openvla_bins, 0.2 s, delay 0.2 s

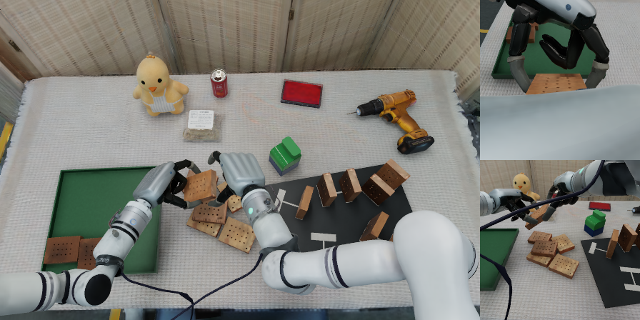R -61 54 768, -80 27 54, -3 -91 41, 91, tips -23 73 143, -26 152 150, -37 81 95, -41 87 70, -53 92 57. L -102 65 783, 87 16 46, -5 -91 41, 64, tips 0 83 133, 13 139 149, 23 82 97, 37 84 82, 59 86 88. Camera 902, -2 -41 -91

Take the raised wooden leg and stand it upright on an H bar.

128 128 128 128 128 128 238 128 128 128 128 128 128 128 128 128 128 128 128 128 128 128 128 128 128 128 128 128 48 128 128 128 128 128 128 128 128 128 128 128 128 128 128 128
